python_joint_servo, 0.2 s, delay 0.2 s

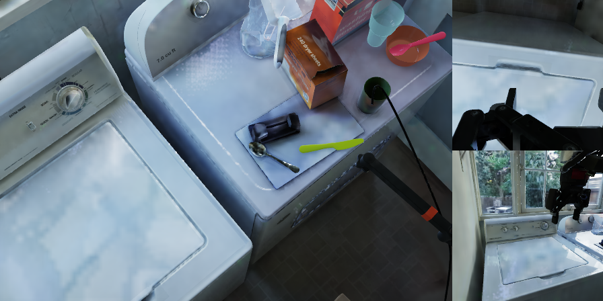R joints 11 -45 18 -147 9 110 18, 310 178 312, 13 -1 -99, -6 100 -2, 84. Camera 216 -5 1295, 25 -24 -94, -68 -73 0
arm.servo_j([0.189, -0.785, 0.307, -2.567, 0.156, 1.924, 0.307])
arm.gripper.move(0.084)

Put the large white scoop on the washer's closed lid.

arm.servo_j([0.139, -0.805, 0.244, -2.620, 0.096, 1.976, 0.282])
